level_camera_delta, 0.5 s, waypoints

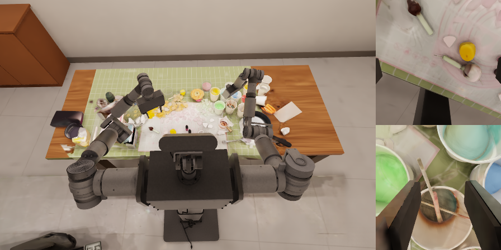R 263 1107 824, -13 97 22, 79 -4 61, 29. L -222 1032 640, 2 100 -5, 88 0 48, 79. Camera 1255, -1 88 47, 100 2 0

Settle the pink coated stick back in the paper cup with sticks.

R489492502502480508501 L500500500500500500501
